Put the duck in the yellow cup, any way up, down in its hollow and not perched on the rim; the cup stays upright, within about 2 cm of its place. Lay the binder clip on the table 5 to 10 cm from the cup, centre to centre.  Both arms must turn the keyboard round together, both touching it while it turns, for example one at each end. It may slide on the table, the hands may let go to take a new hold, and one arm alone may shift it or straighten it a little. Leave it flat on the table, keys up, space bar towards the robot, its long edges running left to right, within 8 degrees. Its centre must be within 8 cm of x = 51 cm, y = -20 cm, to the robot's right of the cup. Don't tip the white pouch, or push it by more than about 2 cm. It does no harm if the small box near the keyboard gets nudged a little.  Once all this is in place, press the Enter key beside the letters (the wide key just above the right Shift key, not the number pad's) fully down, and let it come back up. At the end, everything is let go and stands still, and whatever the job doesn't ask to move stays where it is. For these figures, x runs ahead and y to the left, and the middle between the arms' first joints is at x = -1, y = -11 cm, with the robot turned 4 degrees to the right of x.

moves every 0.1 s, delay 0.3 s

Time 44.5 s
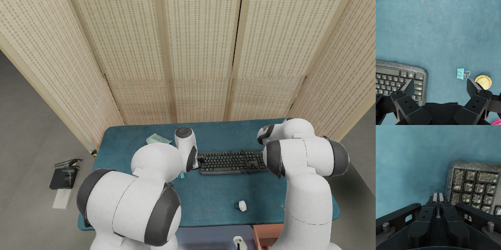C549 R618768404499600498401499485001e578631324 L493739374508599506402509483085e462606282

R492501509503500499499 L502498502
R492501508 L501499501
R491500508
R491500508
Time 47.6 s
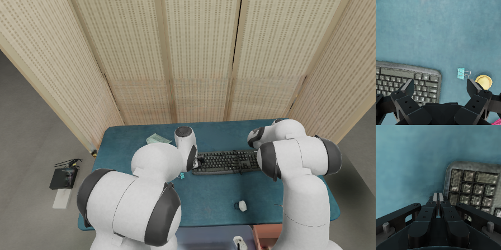C549 R605769405500600499401500483001e573631323 L494739374508599505402509484085e462606281

R493499503
R504498503
R508480503
R512462503
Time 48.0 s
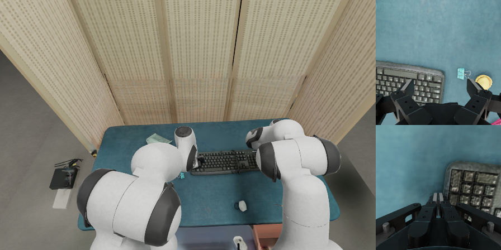C549 R602769405500600499401500483001e572630322 L494739374508599505402509484085e462606281

R492452501504502500499
R470447500507503499499
R440459496513505499499
R420474492518506499499
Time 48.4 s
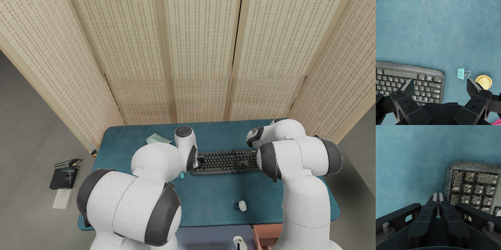C549 R603768405499600500401499484001e572630322 L494739374508599505402509484085e462606281

R413487489522507500499
R414494487523508501499
R427495488521508501499
R439495492519508501499
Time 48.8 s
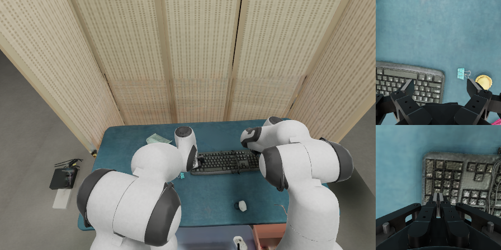C549 R587756406498599513401500487001e569621312 L494739374508599505402509484085e462606281

R455500497516507501499
R468506501513506501499
R482509504509505501499
R493512507505505501499
